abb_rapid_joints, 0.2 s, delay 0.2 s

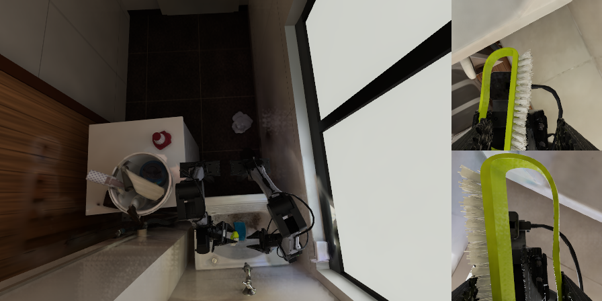R joints 4 112 38 24 -56 106, 341 31 144, 30 85 -44, -90 9 -44, 45. L joints 18 134 82 -61 64 -33, 370 100 145, 11 -91 -40, 88 -10 46, 39. Camera 133 -2 1228, -20 1 -98, 5 100 0
T_ROB_R: MoveAbsJ [3.8,112.0,38.0,23.7,-56.0,106.1], vmax, fine, tool0;
T_ROB_R: g_MoveTo 44.7;
T_ROB_L: MoveAbsJ [18.5,134.5,81.9,-61.1,63.7,-33.3], vmax, fine, tool0;
T_ROB_L: g_MoveTo 39.1;

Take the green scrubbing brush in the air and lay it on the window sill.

T_ROB_R: MoveAbsJ [3.8,112.0,37.7,24.2,-56.5,106.3], vmax, fine, tool0;
T_ROB_R: g_MoveTo 39.5;
T_ROB_L: MoveAbsJ [18.6,135.0,81.7,-62.7,64.1,-32.8], vmax, fine, tool0;
T_ROB_L: g_MoveTo 37.5;
